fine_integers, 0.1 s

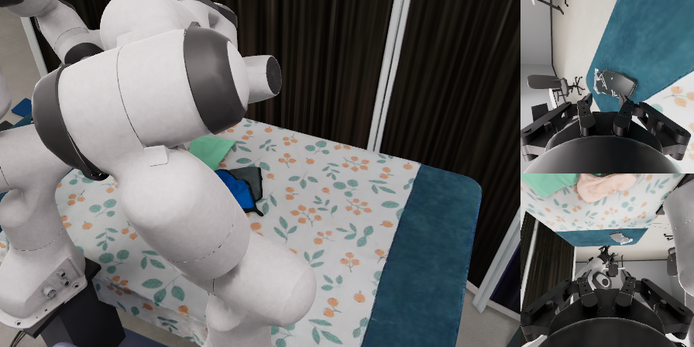R 326 151 325, -1 91 -42, -100 0 1, 59. L 289 522 148, -51 52 -68, 49 -48 -73, 55. Camera -383 -504 938, 65 36 -67, 48 -88 -1
32609,15124,32458,-15196,15287,9815,5883,28941,52201,14823,-21721,-9111,3786,5485

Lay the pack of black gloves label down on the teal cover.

32610,15129,32484,-15186,15299,9817,5893,28633,51728,14169,-22052,-9180,3828,5480
